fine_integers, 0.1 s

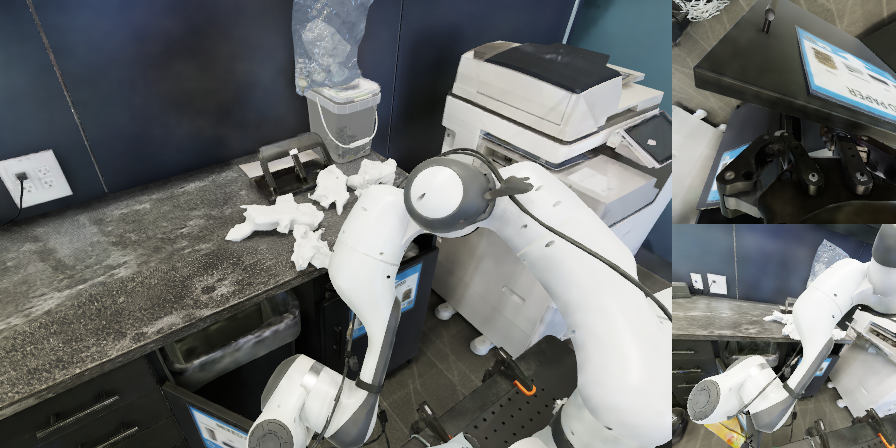R 377 343 -189, 38 -26 -89, 55 83 -1, 41. Camera -33 499 737, 66 -42 -62, -53 -85 1
37677,34325,-18877,7691,25601,-1998,4148

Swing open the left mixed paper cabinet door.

38264,35299,-19531,8011,25750,-1864,4212
